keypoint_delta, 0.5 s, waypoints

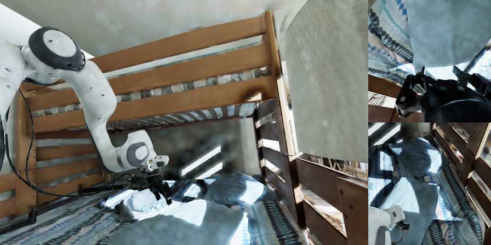R -115 273 763, 26 94 21, -64 1 77, 87. Camera 502, 1 -10 99, 100 9 0

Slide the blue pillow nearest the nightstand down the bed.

R496491489497500503504500497
